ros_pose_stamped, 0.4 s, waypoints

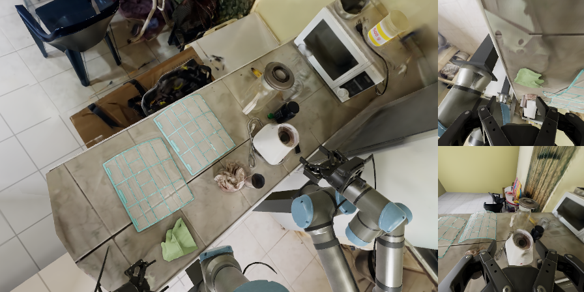R 261 -224 315, 80 -17 -58, -13 -99 11, 88. L 224 411 109, -21 -77 -60, 97 -11 -20, 88. Camera 437 327 1018, 4 -37 -93, -57 -77 28
right_pose: {position: {x: 0.2608, y: -0.2236, z: 0.3150}, orientation: {x: 0.887, y: -0.036, z: 0.453, w: 0.078}}
right_gripper: {position: 0.0876}
left_pose: {position: {x: 0.2236, y: 0.4107, z: 0.1091}, orientation: {x: 0.639, y: 0.628, z: -0.385, w: 0.222}}
left_gripper: {position: 0.0876}

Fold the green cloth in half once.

left_pose: {position: {x: 0.2236, y: 0.4208, z: 0.1323}, orientation: {x: 0.650, y: 0.648, z: -0.349, w: 0.188}}
